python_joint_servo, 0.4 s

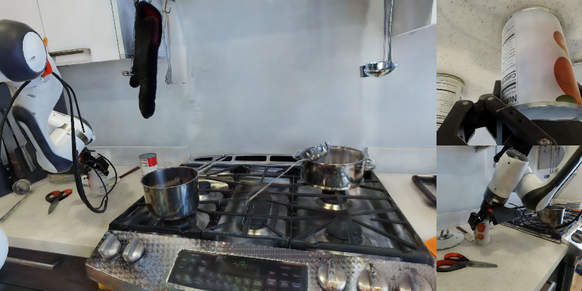R joints 19 15 23 -122 -69 164 77, 466 -499 78, 25 -56 -79, 91 41 0, 76. Camera -563 1 428, 61 -75 -26, -79 -61 -8
arm.servo_j([0.326, 0.253, 0.401, -2.123, -1.206, 2.868, 1.338])
arm.gripper.move(0.076)

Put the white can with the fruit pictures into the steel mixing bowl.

arm.servo_j([0.324, 0.226, 0.465, -2.082, -1.027, 2.814, 1.168])
arm.gripper.move(0.035)
